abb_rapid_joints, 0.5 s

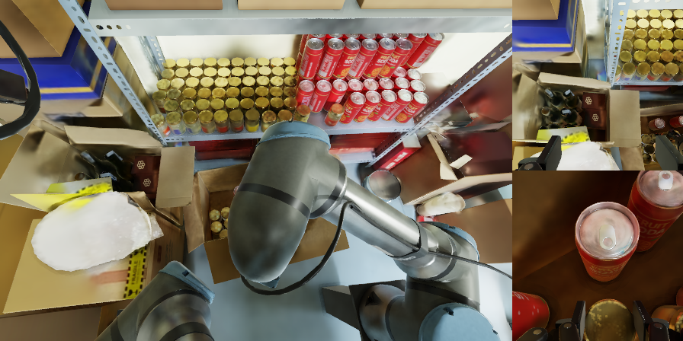R joints -26 -156 -123 10 64 91, 414 -33 82, 41 -21 -89, -46 -89 0, 49. L joints -45 -53 -110 -85 72 40, 374 367 794, 49 2 -87, 2 -100 -1, 87. Camera 148 58 1026, 41 -8 -91, -9 -100 4
T_ROB_R: MoveAbsJ [-26.3,-156.2,-123.0,9.5,64.3,91.0], vmax, fine, tool0;
T_ROB_R: g_MoveTo 48.8;
T_ROB_L: MoveAbsJ [-45.5,-53.3,-109.6,-85.1,71.8,39.7], vmax, fine, tool0;
T_ROB_L: g_MoveTo 87.1;

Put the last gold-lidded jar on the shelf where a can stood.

T_ROB_R: MoveAbsJ [-28.1,-152.4,-125.0,8.8,64.3,89.1], vmax, fine, tool0;
T_ROB_R: g_MoveTo 30.4;
T_ROB_L: g_MoveTo 87.2;
